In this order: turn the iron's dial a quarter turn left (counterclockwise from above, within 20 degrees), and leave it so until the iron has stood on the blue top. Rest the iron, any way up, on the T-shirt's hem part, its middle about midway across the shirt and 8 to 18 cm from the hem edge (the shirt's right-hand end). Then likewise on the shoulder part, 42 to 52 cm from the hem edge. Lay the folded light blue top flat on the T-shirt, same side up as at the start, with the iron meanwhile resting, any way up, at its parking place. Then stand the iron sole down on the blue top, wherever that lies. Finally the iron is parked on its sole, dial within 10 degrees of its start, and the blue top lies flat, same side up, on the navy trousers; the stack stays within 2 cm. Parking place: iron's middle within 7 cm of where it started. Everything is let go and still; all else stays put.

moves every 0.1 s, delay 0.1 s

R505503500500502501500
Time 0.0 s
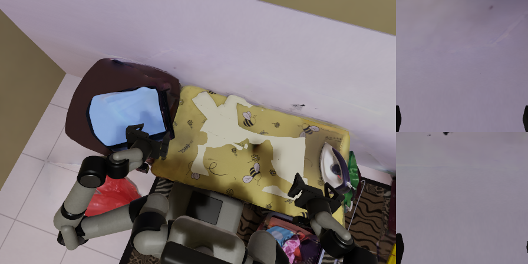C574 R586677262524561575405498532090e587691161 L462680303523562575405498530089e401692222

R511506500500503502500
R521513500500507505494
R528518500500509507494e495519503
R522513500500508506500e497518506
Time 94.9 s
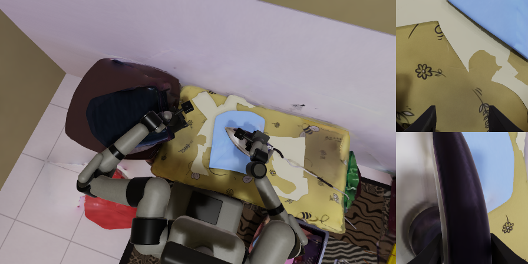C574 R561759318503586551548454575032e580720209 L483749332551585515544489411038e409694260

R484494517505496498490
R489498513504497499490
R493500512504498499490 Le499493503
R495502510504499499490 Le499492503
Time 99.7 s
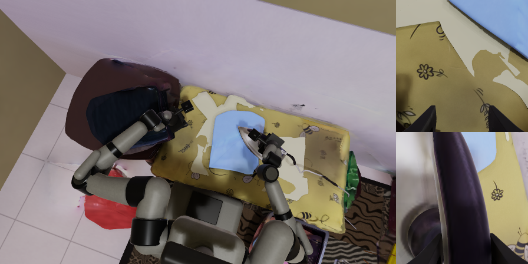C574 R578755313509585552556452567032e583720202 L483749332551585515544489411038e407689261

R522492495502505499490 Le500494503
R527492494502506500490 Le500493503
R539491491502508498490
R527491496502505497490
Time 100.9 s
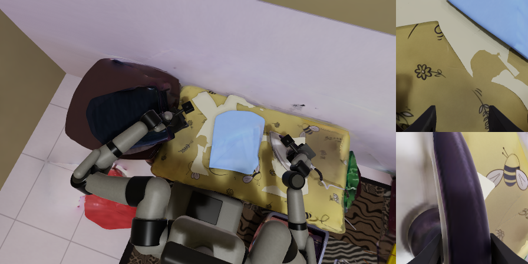C574 R614754301524585547573452550032e585719193 L484750331551585515544489411038e407687262

R523493497502504499490 L511502491501503498500
R529493495502505499490 L518503488503505497500
R541491491502508497490 L522506482503506497500
R526490496502506497490 L513506487501504499500
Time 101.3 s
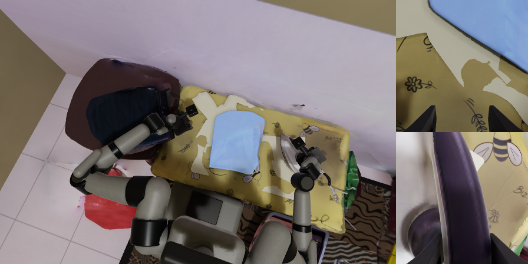C574 R625755297527585545576453544032e585719192 L490750328554583515539491409038e407687262

R522492497502505498490 L517507486502505498500
R529493494502506499490 L524507482503506497500
R541490491502508498490 L532508475503508496500
R528488497502505497490 L520506484502505498500
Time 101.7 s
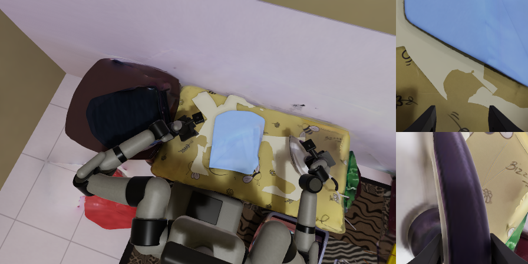C574 R635756292530585542580453537032e585720192 L497753322558581513532492406038e408690261

R524490499502504497490 L520505486503505497500e503503501
R530492497502505498490 L524506483505506497500e505505501
R542492492502508497490 L528508477504507496500
R530489497503506496490 L519502490504504497500
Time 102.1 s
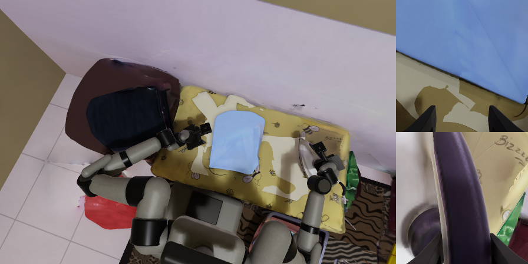C574 R646757288533586539583454531032e585719193 L506757313562578511524494403038e410694260

R525490501503504497490 L521503486503505497500
R528495499502505498490 L525506482504507497500
R539496493502508497490 L532507475503508495500e510511501
R529490496502505496490 L521503485502505497500e507503504
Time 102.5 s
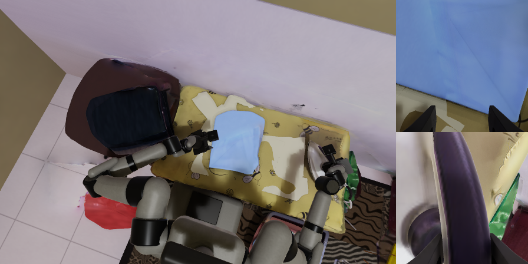C574 R656760285537586536585454524032e586719196 L515759306566575509516498401038e413698260

R520490502503503497490 L518504489503504498500
R520495503503503497490 L523502491506506497500
R526500498502505497490 L532506477504508495500
R519495500502503498490 L520506483502505497500
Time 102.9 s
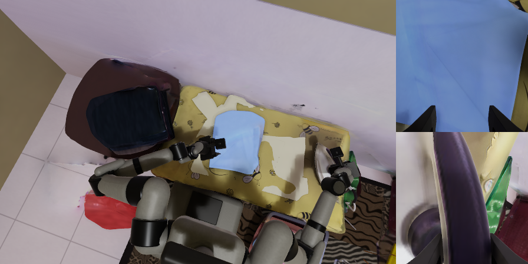C574 R664763282539585534586453519032e586718198 L524761300569572507508502400038e416702260

R512493505502501497490 L520505486502505497500
R510495507503500497490 L524507483503506497500e513509503
R510501505502501497490 L532507475503508496500e516512503
R507500504 L520503487503505498500
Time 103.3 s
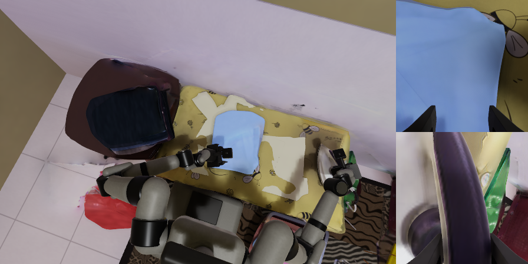C574 R668766281540585533586452517032e586718201 L533765291573569502500503400038e420707260

R505497506 L520500492504504497500
R504498507502499498490 L525504485504506496500
R503501506 L529506477503508496500
R502501504 L520504484502506497500
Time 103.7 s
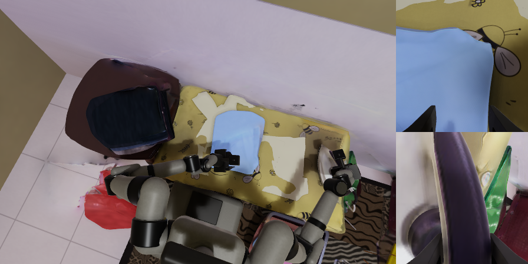C574 R669768281542585534586451516032e586718202 L542766286575566501493509401038e425710260

R501500504 L516503489502504498500
R501500503 L515504490503504498500
R501501502 L516503486502504498500
R500501502 L513502490501503498500
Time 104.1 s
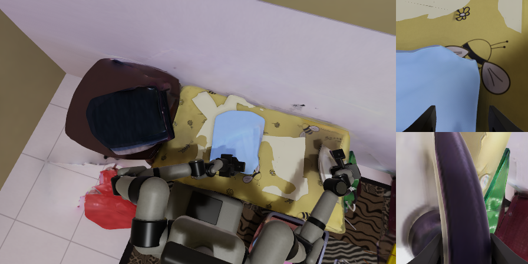C574 R669769282542584534585451516032e586718202 L547768282577564498488512402038e429713260

R500502502 L510502493501503499500
R500502502 L508502493
R500501501500500499527 L508501493501502499500
R499501501500500499527 L507500495
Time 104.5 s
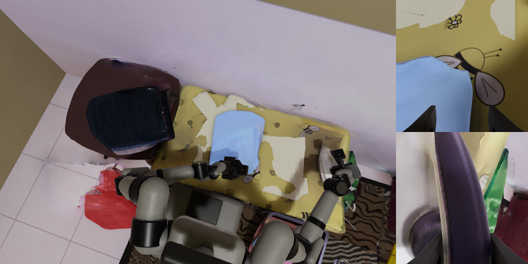C574 R670769282543584535585450516033e586718203 L551769279578562496485514402038e432715259

R499501501500500500524 L506502495501502499500
R498502501500500501506 L507502494
R498501501 L505501495
R498501501 L503500497
